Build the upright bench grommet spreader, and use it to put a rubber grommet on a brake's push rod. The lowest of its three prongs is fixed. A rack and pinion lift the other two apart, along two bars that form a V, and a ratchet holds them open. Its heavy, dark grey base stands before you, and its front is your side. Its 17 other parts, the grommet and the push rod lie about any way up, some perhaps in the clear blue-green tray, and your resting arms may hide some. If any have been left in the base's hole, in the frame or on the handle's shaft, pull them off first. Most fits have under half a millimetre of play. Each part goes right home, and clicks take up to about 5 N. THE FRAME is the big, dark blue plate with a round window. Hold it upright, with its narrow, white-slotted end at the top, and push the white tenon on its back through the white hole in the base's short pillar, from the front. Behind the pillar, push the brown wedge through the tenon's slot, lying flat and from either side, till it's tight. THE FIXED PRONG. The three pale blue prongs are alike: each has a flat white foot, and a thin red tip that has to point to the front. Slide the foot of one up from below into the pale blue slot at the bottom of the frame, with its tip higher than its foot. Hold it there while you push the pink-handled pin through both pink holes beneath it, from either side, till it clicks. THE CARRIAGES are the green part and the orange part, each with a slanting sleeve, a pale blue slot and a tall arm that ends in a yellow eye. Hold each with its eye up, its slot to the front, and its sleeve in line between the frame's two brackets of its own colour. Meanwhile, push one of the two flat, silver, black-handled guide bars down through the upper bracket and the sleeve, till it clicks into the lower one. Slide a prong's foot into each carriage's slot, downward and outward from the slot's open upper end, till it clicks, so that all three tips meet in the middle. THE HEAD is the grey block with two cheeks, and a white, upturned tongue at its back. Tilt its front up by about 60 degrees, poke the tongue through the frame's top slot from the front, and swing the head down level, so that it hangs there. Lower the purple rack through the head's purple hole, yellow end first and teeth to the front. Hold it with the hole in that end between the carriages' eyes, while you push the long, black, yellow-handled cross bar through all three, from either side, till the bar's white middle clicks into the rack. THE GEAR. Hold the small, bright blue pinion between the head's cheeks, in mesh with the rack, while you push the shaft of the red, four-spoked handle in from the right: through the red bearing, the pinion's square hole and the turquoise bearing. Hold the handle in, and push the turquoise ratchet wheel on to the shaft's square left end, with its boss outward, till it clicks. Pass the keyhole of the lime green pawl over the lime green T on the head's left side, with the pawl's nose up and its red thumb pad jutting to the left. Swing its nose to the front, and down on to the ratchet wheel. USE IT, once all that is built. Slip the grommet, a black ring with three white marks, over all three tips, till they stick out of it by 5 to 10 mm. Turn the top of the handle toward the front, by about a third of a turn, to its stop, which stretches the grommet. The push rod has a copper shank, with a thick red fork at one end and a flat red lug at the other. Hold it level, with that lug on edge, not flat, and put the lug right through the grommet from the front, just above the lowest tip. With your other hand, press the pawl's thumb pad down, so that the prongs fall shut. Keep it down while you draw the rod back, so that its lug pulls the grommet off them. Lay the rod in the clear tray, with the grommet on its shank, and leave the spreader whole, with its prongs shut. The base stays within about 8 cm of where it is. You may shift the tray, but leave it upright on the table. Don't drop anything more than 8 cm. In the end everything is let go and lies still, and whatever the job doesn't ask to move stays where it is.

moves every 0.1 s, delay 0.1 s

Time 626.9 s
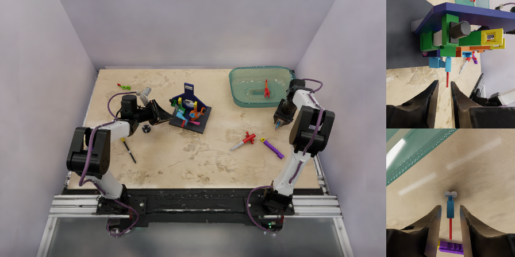C561 R608735387511598519587500450029 L478711381581535548547413483017

hold
hold
hold
R501500499500500500471
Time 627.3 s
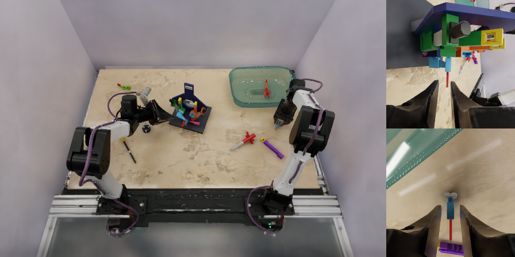C561 R609735388512597519587500450029 L478711381581535548547413483017

R500500499500500500471
R500499500500500500482
R500499500500500500493
R501499500500500500492
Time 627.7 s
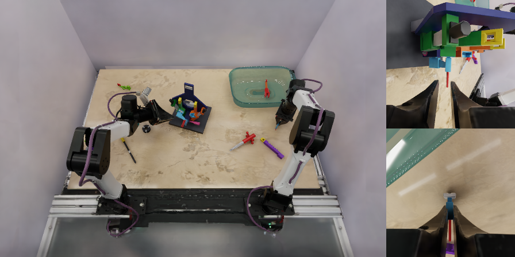C561 R609735387512597519587500450008 L478711381581535548547413483017

R501499500500500500492
R500493500
R500488500
R500482500
R500477500
R501478501
R501481501
R500485500
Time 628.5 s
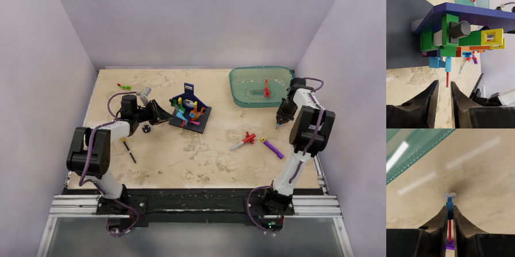C561 R609734387511598518587499450009 L478711381581535548547413483017

R500485501
R500485503
R500485503
R500486503
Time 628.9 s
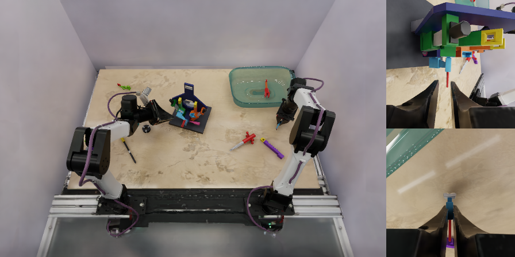C561 R609733386511598517587499450009 L478711381581535548547413483017

R500488502
R500491502
R500494502
R500498502
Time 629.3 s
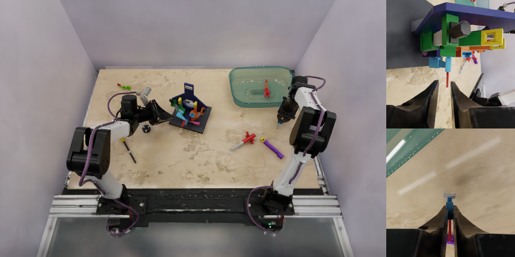C561 R609730387512598519587499450009 L478711381581535548547413483017

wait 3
R494490502501499499492
R489478504503499498492
R472464509507497495492
R456454513512496492492
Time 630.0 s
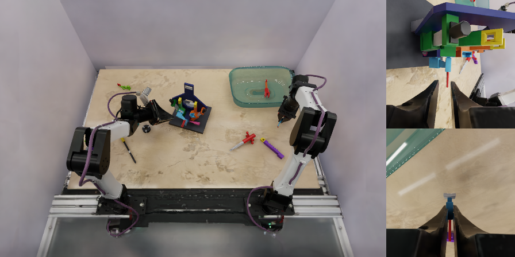C561 R609727387513597520587499450009 L478711381581535548547413483017

R440451515515495490492
R435453513517496491492
R439461506517499492492
R444468503518501494492
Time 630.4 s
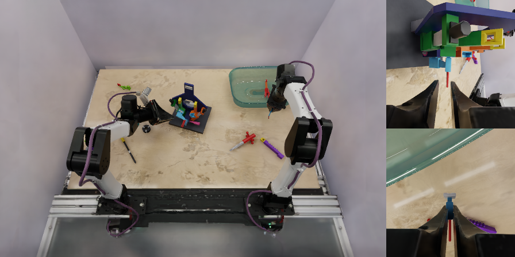C561 R590710392518591537591498459009 L478711381581535548547413483017

R445471501520502496492
R443469503522502497492
R448471503522503500492
R454475504521504502492
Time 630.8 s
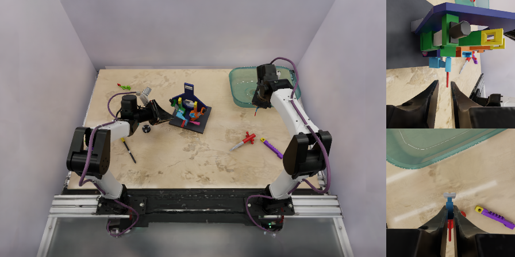C561 R572698390520582553593501463009 L478711381581535548547413483017

R460480503519505503492
R474489504514505502492
R471489503514504504492
R468489501515503505492
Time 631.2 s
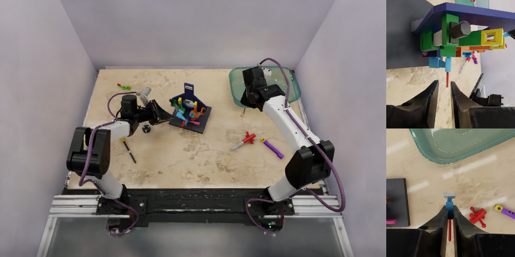C561 R560691389519573566593509464009 L478711381581535548547413483017

R460486498517503507492
R467488501515502506492
R467487502516503508492
R467489501516504510492
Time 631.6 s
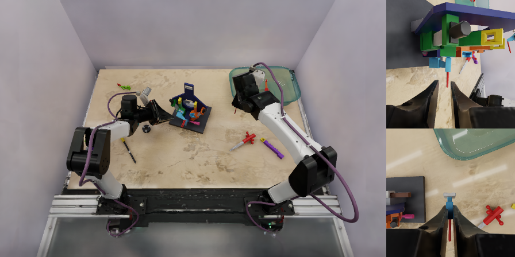C561 R550686386515565574593517467009 L478711381581535548547413483017

R461491498516503511492
R453491496517502514492
R453491498518503516492
R458494499517504516492
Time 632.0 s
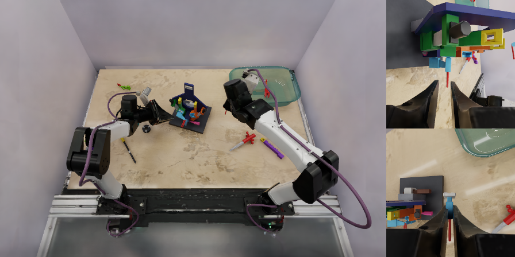C561 R539683383509557582591529470009 L478711381581535548547413483017

R456497499516504518492
R455499499516505520492
R459499499514505519492
R458503498513504520492
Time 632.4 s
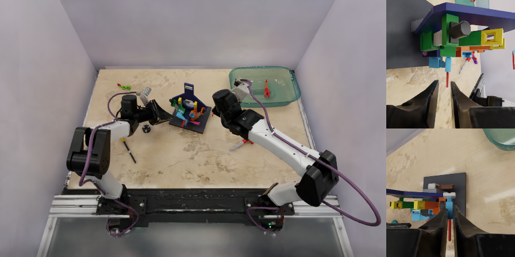C561 R526683380502547588586544474009 L478711381581535548547413483017

R457506497513504522492
R461511497511504520492
R459517496510504521492
R458521496509504523492
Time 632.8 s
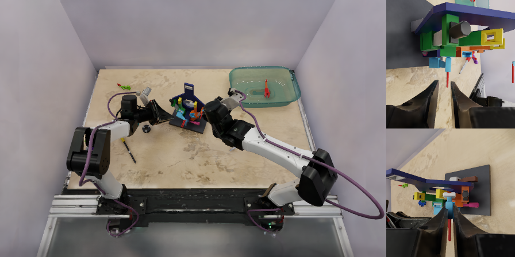C561 R515684377496538592577560479009 L478711381581535548547413483017

R465522498507504519492
R466528496506503520492
R466528495507503522492
R473524496506503518492
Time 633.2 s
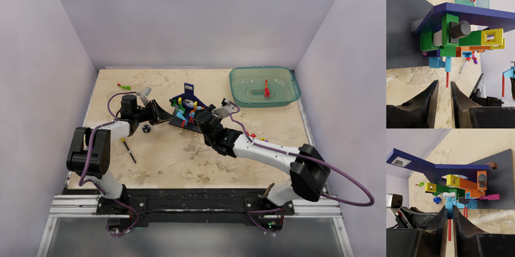C561 R506689375491532594566573482009 L478711381581535548547413483017

R476526498505502516492
R480522502505502516492
R485524509504502514492
R487529512503501510492
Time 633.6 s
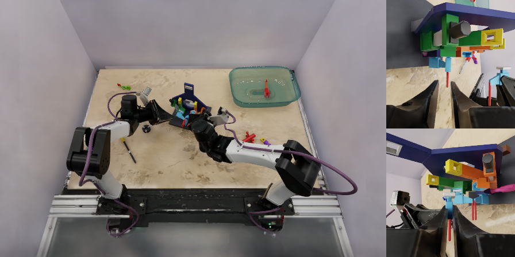C561 R500695374489526596555582484009 L478711381581535548547413483017

R490525512502501507492
R494521512502500506492
R497518513501500505492
R498519512500500503492
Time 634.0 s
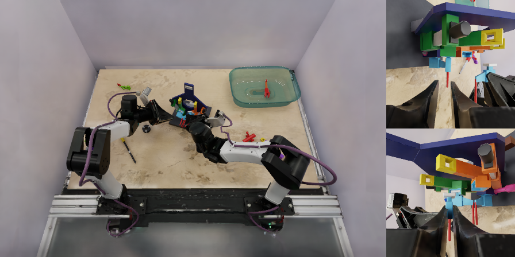C561 R498700377489524596551585485009 L478711381581535548547413483017

R498519509
R496519506
R495516505
R495515505
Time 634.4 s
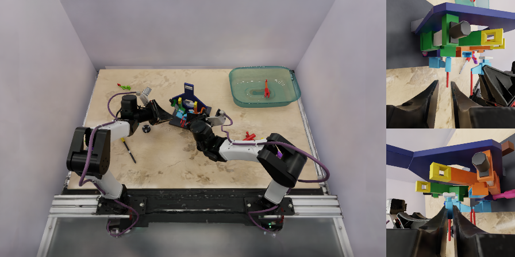C561 R498702380490524597550585485009 L478711381581535548547413483017

R495516505
R495515506
R495515506
R495515506
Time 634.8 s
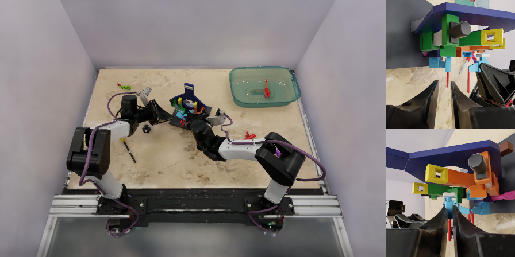C561 R498703381490524597549585484009 L478711381581535548547413483017

R494514506
R494512505
R494511504
R494509503
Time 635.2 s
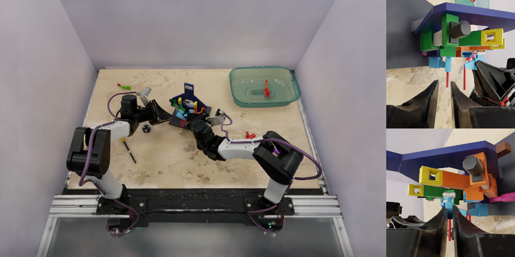C561 R499705382490524596549585484009 L478711381581535548547413483017

R494509503
R494509503
R494509503
R495508502
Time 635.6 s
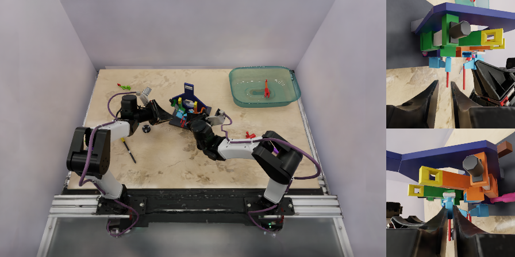C561 R498706382489524596549586484009 L478711381581535548547413483017

R497503501
R498498501
R499498501
hold
